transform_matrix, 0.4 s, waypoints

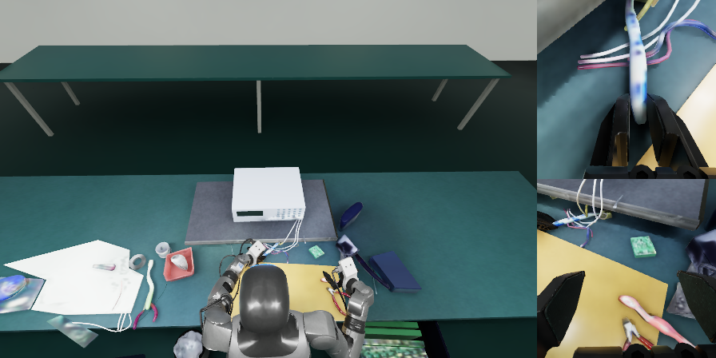R 233 -271 154, 75 33 -56, 37 -93 -6, 82. L 361 4 10, 45 -61 -66, -79 -62 3, 14. Camera -127 14 1111, 66 -4 -75, -4 -100 1
right matrix: 0.543 0.368 0.755 0.233 0.164 -0.928 0.335 -0.271 0.824 -0.057 -0.564 0.154; gripper: 0.082
left matrix: 0.425 -0.786 0.449 0.361 -0.500 -0.618 -0.607 0.004 0.754 0.033 -0.656 0.010; gripper: 0.014

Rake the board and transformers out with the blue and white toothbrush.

right matrix: 0.542 0.368 0.755 0.233 0.164 -0.928 0.335 -0.271 0.824 -0.057 -0.564 0.154
left matrix: 0.291 -0.901 0.321 0.330 -0.583 -0.433 -0.687 -0.019 0.758 0.013 -0.652 0.015; gripper: 0.001
